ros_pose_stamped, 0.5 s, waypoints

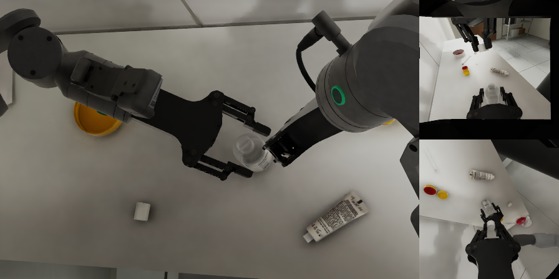R 290 -103 145, 0 49 -87, -75 58 33, 20. L 297 -47 46, -32 -88 -34, -94 34 0, 44. Camera 160 -194 701, 21 28 -94, 7 -96 -27
right_pose: {position: {x: 0.2903, y: -0.1035, z: 0.1453}, orientation: {x: -0.397, y: 0.882, z: 0.232, w: 0.104}}
right_gripper: {position: 0.0201}
left_pose: {position: {x: 0.2967, y: -0.0474, z: 0.0457}, orientation: {x: 0.469, y: -0.671, z: 0.330, w: 0.469}}
left_gripper: {position: 0.0443}

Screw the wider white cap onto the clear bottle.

right_pose: {position: {x: 0.2902, y: -0.1035, z: 0.1453}, orientation: {x: -0.396, y: 0.882, z: 0.233, w: 0.103}}
right_gripper: {position: 0.0000}
left_pose: {position: {x: 0.2960, y: -0.0480, z: 0.0470}, orientation: {x: 0.469, y: -0.671, z: 0.330, w: 0.469}}
left_gripper: {position: 0.0000}
